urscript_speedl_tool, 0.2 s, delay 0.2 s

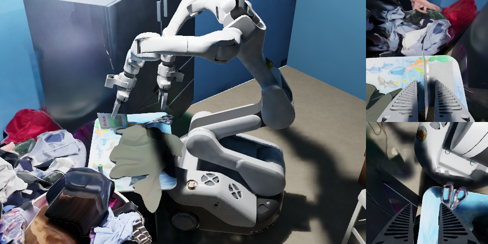R -116 1202 1932, -15 99 -4, 25 0 -97, 63. L -355 1168 1781, -39 92 -3, -4 1 100, 41. Base. Camera 1263, 0 56 83, 100 0 0

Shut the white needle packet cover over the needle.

speedl(in_tool([-0.028, 0.001, -0.015, 0.01, -0.05, 0.00]), a=5) # right
rq_move(119) # right
speedl(in_tool([-0.015, 0.082, 0.048, 0.00, 0.00, 0.00]), a=5) # left
rq_move(166) # left
set_base([0.000, 0.000, 0.00])
